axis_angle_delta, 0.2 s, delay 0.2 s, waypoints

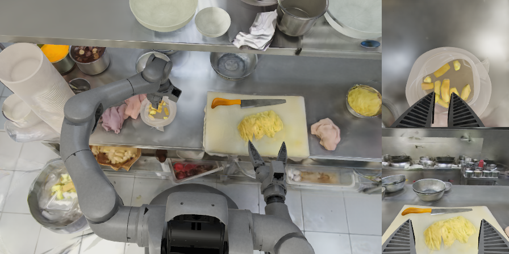R 343 -261 212, 94 0 -35, 0 -100 1, 119. L 560 196 69, 5 13 -99, -94 33 0, 27. Camera -47 6 1294, 38 2 -93, 6 -100 0

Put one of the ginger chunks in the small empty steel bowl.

left position: -0.1 0.3 -2.9; rotation: 0.37 0.76 -0.53 0.8; gripper: 2.8
